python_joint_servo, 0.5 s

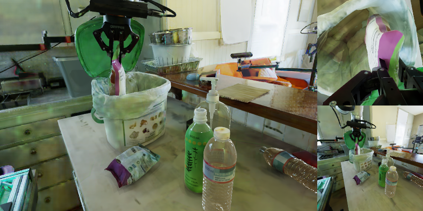R joints 1 -22 5 -125 17 101 -72, 417 123 299, -8 25 -96, -95 26 15, 21. Camera 286 -507 368, 37 87 -34, 91 -41 -4
arm.servo_j([0.025, -0.377, 0.094, -2.190, 0.305, 1.758, -1.255])
arm.gripper.move(0.021)

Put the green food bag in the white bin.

arm.servo_j([0.039, -0.377, 0.097, -2.386, 0.326, 1.965, -1.325])
arm.gripper.move(0.000)
